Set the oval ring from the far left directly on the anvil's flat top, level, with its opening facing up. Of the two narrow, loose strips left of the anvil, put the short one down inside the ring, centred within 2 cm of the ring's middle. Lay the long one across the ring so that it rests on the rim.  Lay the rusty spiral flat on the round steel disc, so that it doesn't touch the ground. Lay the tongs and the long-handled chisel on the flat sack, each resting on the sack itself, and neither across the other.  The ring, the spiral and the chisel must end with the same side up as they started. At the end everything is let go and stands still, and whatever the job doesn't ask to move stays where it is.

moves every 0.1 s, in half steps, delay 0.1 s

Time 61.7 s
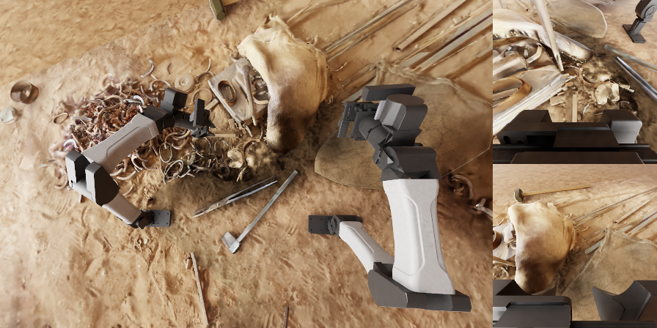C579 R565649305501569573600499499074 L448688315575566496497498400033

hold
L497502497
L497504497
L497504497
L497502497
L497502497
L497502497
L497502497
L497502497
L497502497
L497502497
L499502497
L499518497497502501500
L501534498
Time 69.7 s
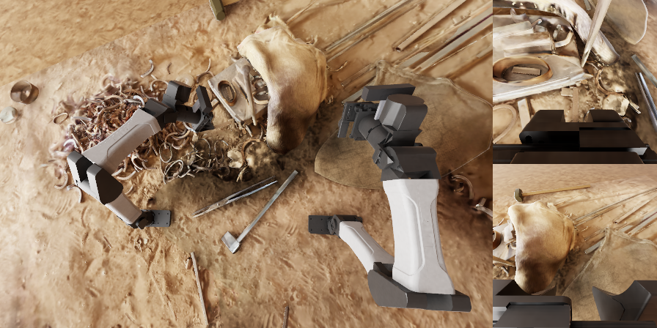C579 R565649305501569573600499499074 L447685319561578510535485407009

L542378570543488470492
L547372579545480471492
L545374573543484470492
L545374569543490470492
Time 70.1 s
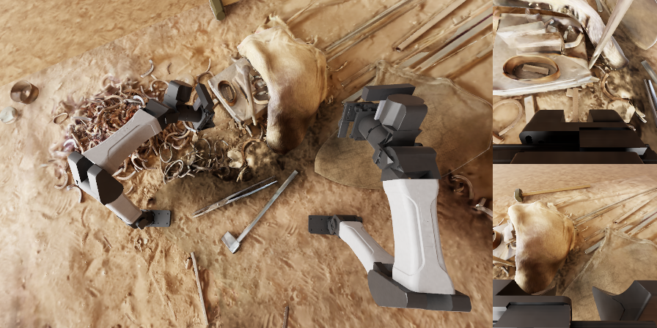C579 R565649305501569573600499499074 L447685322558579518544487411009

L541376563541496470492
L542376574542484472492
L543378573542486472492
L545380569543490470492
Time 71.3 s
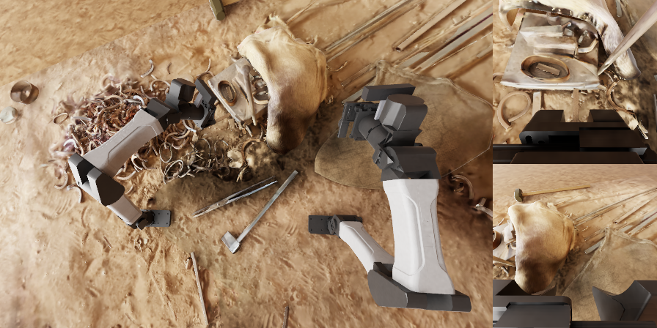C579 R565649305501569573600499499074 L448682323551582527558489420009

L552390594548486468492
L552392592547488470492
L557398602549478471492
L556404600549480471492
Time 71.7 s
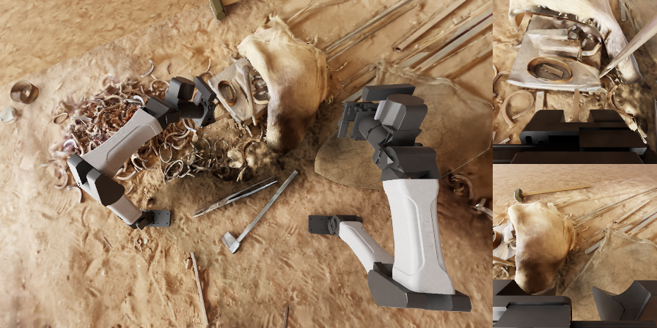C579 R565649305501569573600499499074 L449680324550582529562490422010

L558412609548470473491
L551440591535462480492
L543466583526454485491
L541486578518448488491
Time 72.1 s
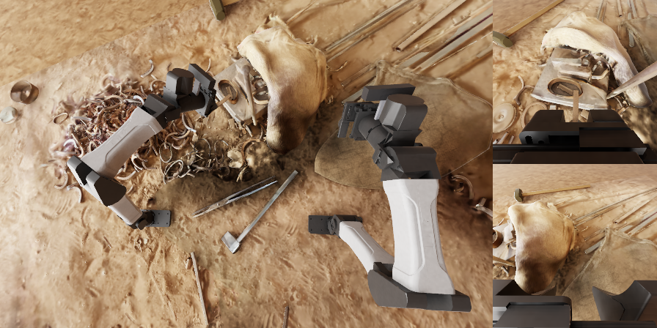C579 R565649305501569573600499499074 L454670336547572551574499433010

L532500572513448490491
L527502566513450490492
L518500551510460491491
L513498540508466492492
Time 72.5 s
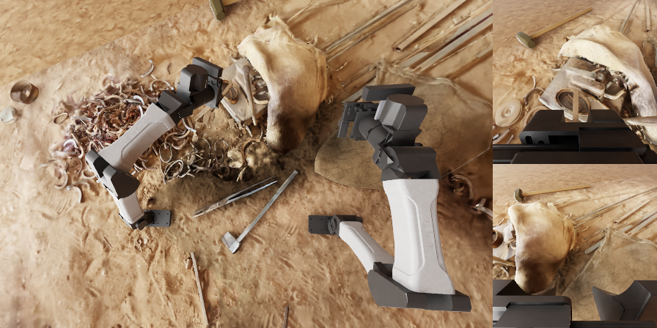C579 R565649305501569573600499499074 L458671344535569563587501451010

L513498536507472494492
L515500532507476494491
L514506528505478493492
L515508521504484495492
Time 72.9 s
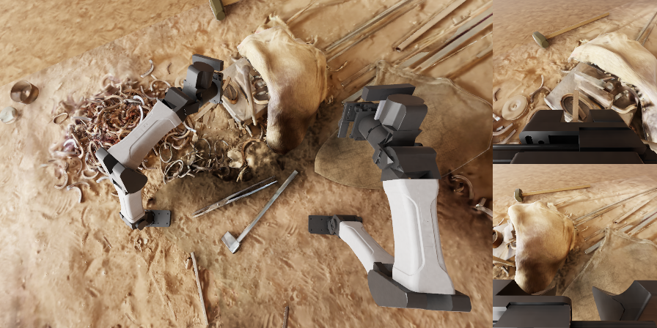C579 R565649305501569573600499499074 L459671350523567570594502467010

L515508521504486495492
L517506522504486495492
L517504520504488495492
L517504516505492493492
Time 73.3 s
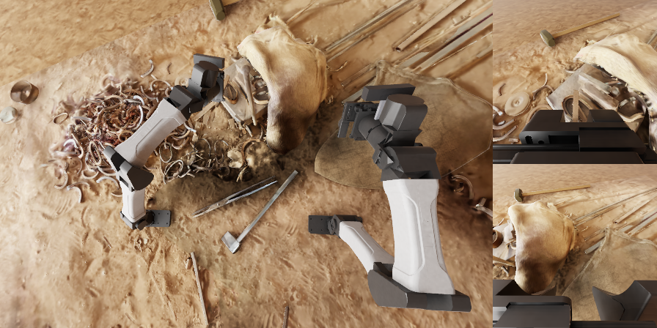C579 R565649305501569573600499499074 L459672352517567572597502475010

L513504510502498494492
L513504510504500495492
L515502511504502495492
L516500513505502493492
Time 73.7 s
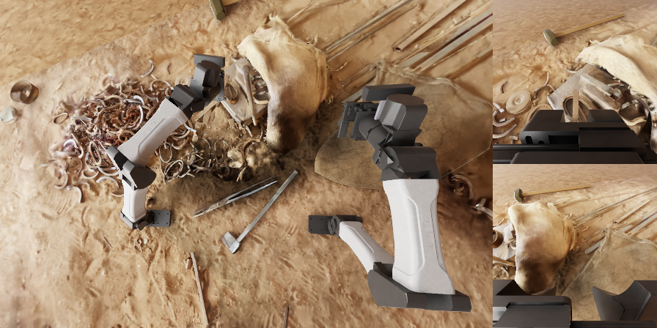C579 R565649305501569573600499499074 L459672352514567572598502478010

L517500511505502493492
L515496511505502493492
L515492511505502493492
L512492507504502495492
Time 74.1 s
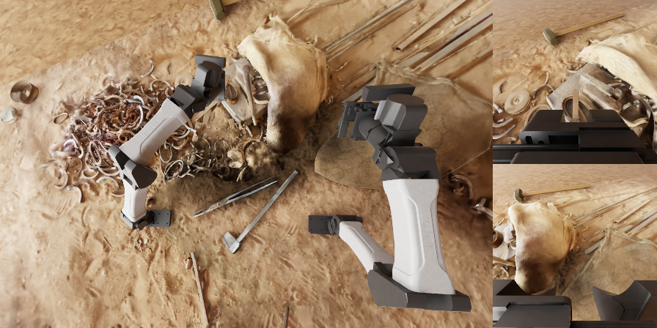C579 R565649305501569573600499499074 L460673353515567573598502479010

L509494504
L506496500
L504498500
hold
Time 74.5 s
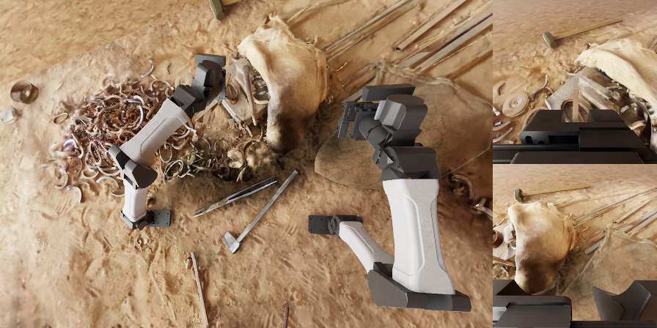C579 R565649305501569573600499499074 L461672354516565574598501479010

hold
L500504496
L500506496
L500504496
L499504497
L497504497
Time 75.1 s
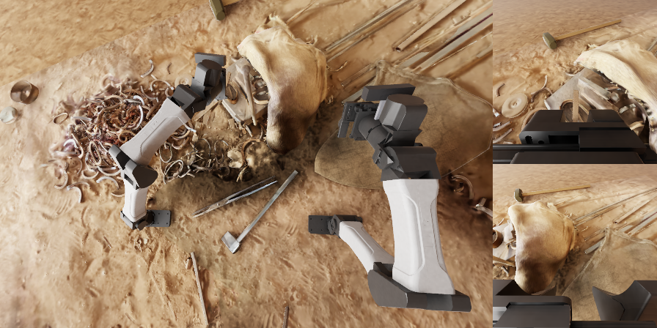C579 R565649305501569573600499499074 L461672354516565574598500478010

L497504497
L497504497
L497504497
L497504497
L497502497
L496502498
L498510499
L498518499
L497524501
L499530502
L500522504
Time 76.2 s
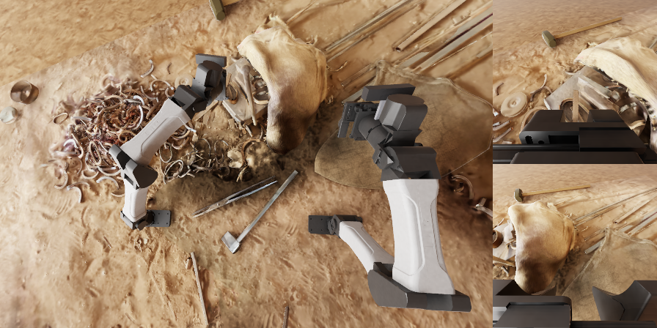C579 R565649305501569573600499499074 L461674353516566573598501478010

L503518508503500499492
L504518510
L502520510
L503520508
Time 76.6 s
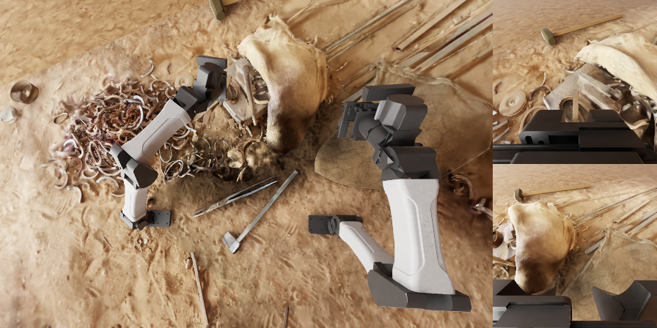C579 R565649305501569573600499499074 L461676353516567573598501478010

L503520508
L501518507
L501518507
L500516504
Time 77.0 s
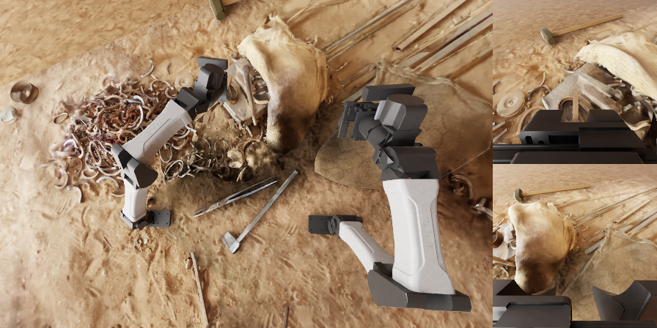C579 R565649305501569573600499499074 L461677354516566573598501478010

L498514504
L498514504
L498514504
L497512501
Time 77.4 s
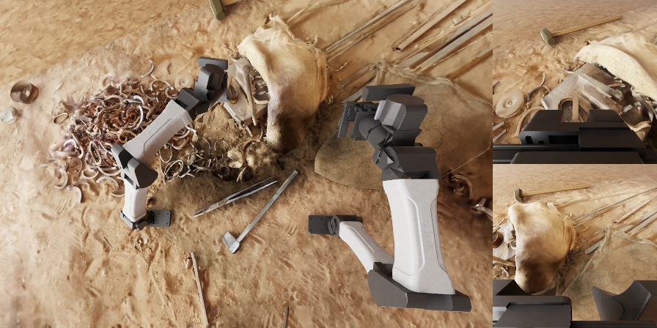C579 R565649305501569573600499499074 L461677354516566574598500478010

L497510501
L496508498
L494508498
L494508498
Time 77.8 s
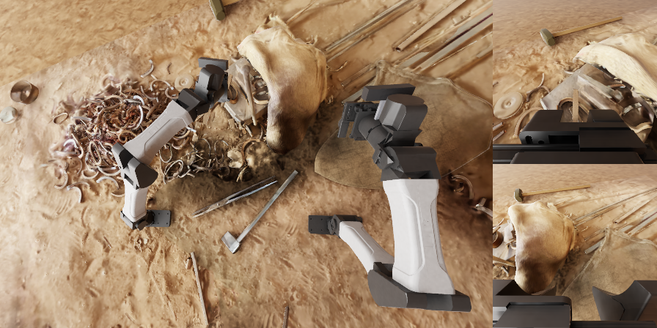C579 R565649305501569573600499499074 L462678355517565574598500478009

L494508498
L495506496
L493508497
L495506496
L495506496
L495506496498502504517
L495506496498502504517
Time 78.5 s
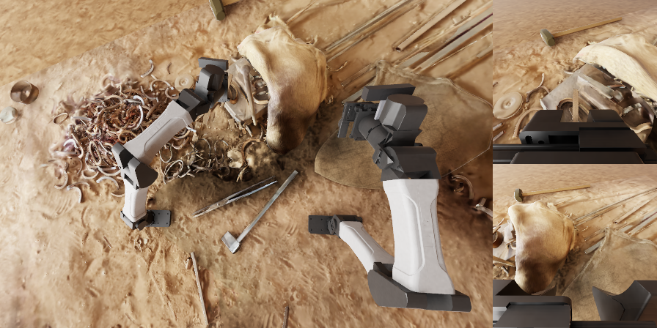C579 R565649305501569573600499499074 L462678355517565574598500478010

L494506498498500504516
L496496498
L494496498
L496496500
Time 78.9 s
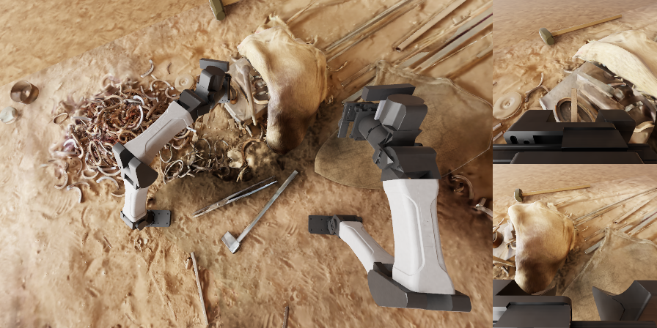C579 R565649305501569573600499499074 L462679354517565574597501477026

L496496500
L496496498
L498490499
L497486501
L497474501
L501466503
L504456502
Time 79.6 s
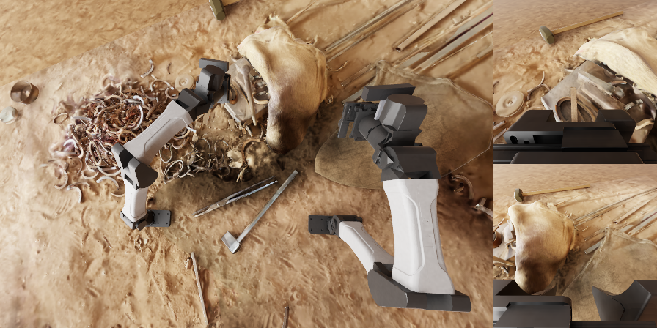C579 R565649305501569573600499499074 L461678353516567572597502477026

L507448503506500496500
L506440496507498494500
L505430489509498493500
L484430496510498491500
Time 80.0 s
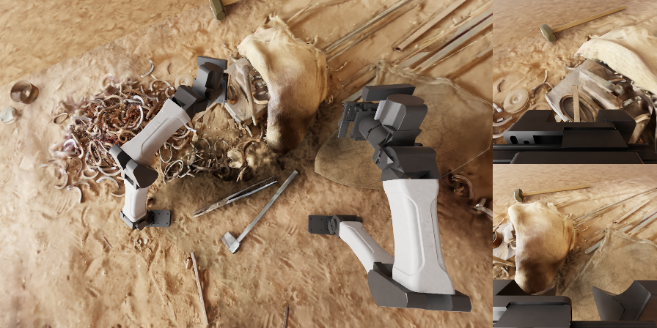C579 R565649305501569573600499499074 L459676351514570570597504477026

L468420504511496489500
L448410510514496488500
L438406517514496487500
L427416523514496487500
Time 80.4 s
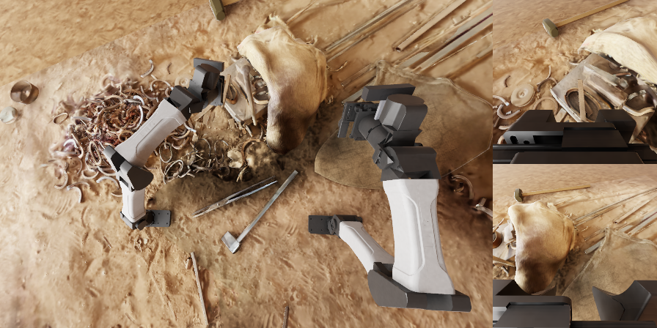C579 R565649305501569573600499499074 L453675348511573568597506478026

L430426527514498487500
L442446525514500487500
L454460526516502483500
L469472528519504482506
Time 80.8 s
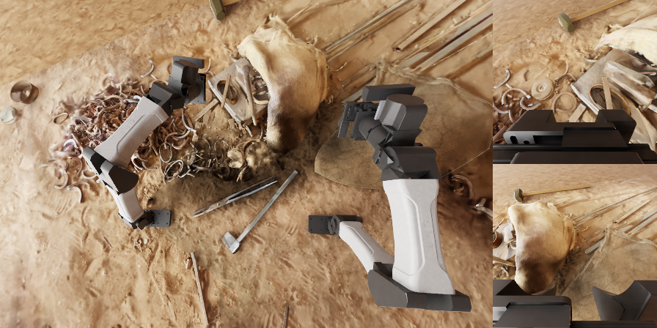C579 R565649305501569573600499499074 L439673349505575566598508483026

L478476532520504483506
L484476537523504482507
L489474541526502480500
L489474541527502481505
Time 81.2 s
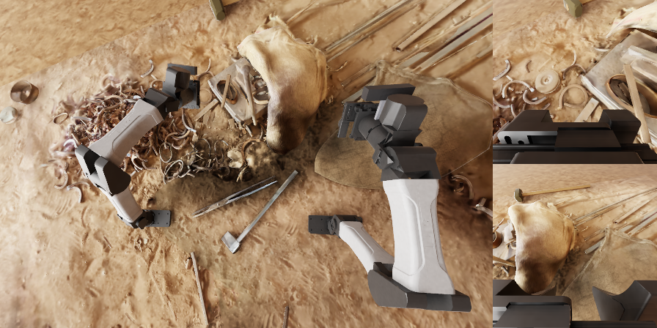C579 R565649305501569573600499499074 L428683347503579561598509484032

L492468544527502481500
L500456546529502482500
L505450545530504480500
L507448544529504482500
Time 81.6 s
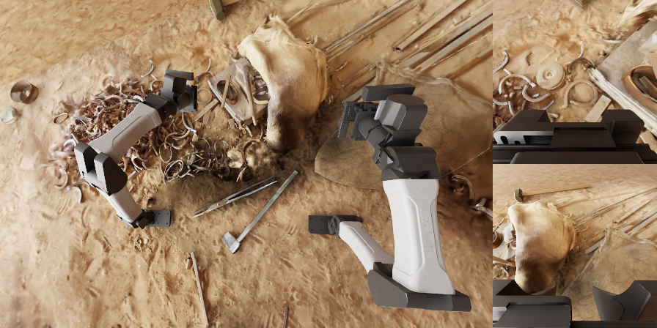C579 R565649305501569573600499499074 L422691347502580560599508485036

L508448543529504482500
L510444543529502484500
L513442542527502483500
L513440540527504483505
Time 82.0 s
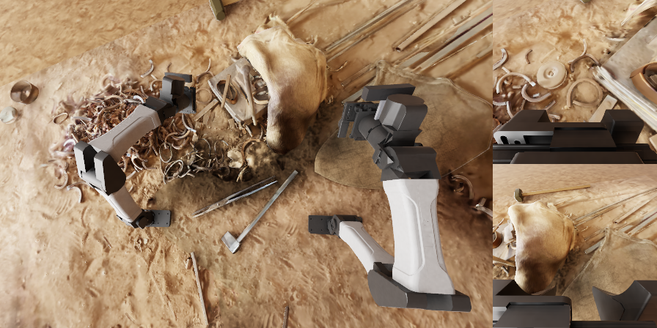C579 R565649305501569573600499499074 L420694348503579561599508486036

L511444540527504483505
L509450536526502485500
L509446536525502487500
L514438539526502485500
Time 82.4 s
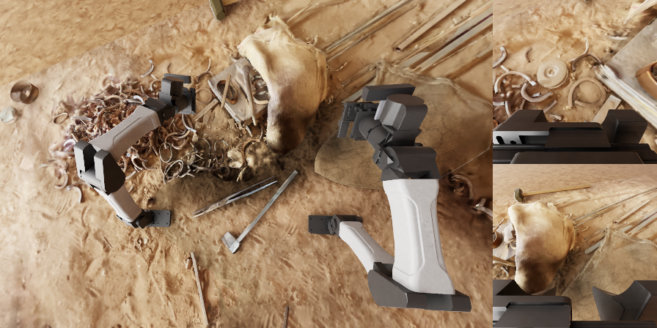C579 R565649305501569573600499499074 L419696348503579561599507486040

L518434540526504485500
L518434540526504485500
L519434538526502485500
L519434538526502485500
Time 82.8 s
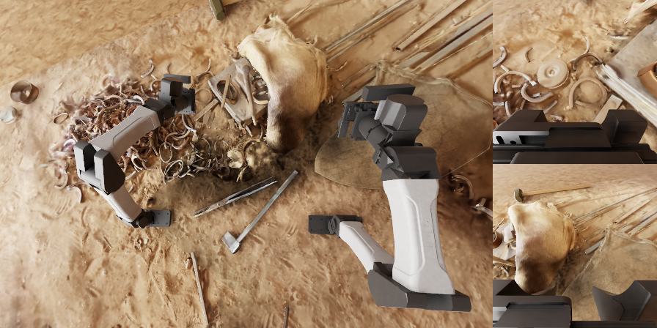C579 R565649305501569573600499499074 L418696348503579561599507486040

L519434536526502485500
L518440534523502486500
L514452530519502491500
L510474522513502495500
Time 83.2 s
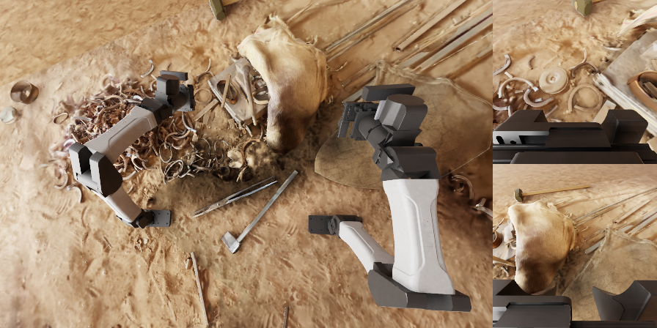C579 R565649305501569573600499499074 L420690351507574567599504485040

L506496511
L503504503
L500508500
L499508497
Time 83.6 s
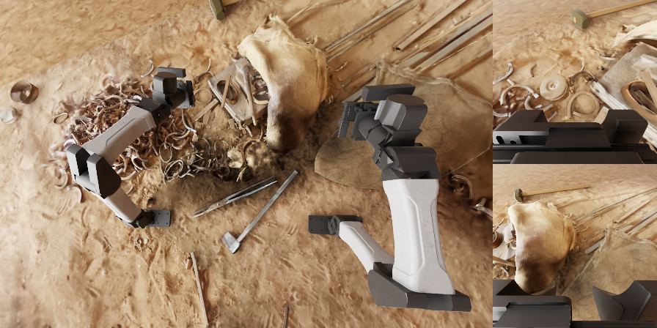C579 R565649305501569573600499499074 L421687353509571570599502485040

L499508497
L499508497
L499510497
L499508497
L499508497
L499508497
L499508497
L499508497
L499508497
L499508497
L499508497
L499508497
L496514514498506499495
L493522527501514498495
L489528545501522498492
L492526560504528495500
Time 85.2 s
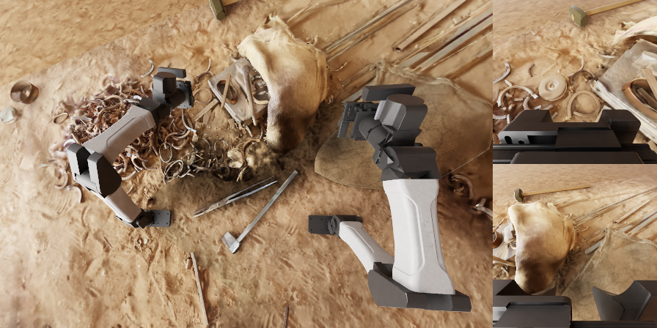C579 R565649305501569573600499499074 L420688354511571569598502482031

L500516567509530493492
L508502569514530493500
L518486555517524492500
L520486545514518493500
